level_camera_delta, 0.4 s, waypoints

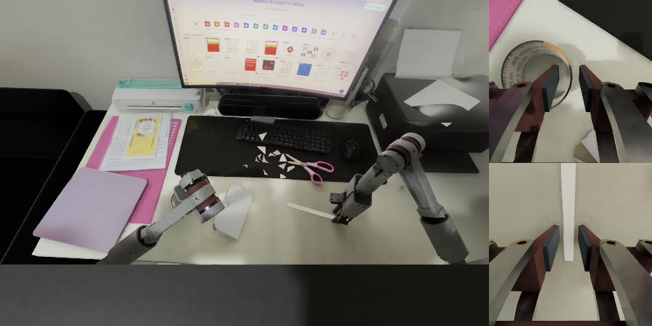R 292 708 249, 0 100 0, 30 0 95, 23. L -163 691 313, -19 93 32, 87 1 50, 25. Base. Head 0 58. Camera 729, 0 85 53, 100 0 0

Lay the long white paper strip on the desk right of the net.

R501498498499500500502 L498497499497500500505 B500500500 E500500
